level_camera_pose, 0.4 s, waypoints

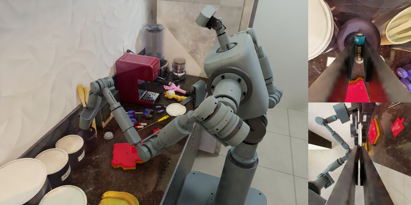R 167 788 1138, -73 8 -68, 5 100 6, 2. L -342 805 945, -30 93 23, 23 -16 96, 13. Camera 948, 0 56 83, 100 0 0
R542697534427508432505600506002 L414701486470593523523484596013

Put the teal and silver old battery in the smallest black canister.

R542697534427508432505600506000 L412711488470593523524484596000
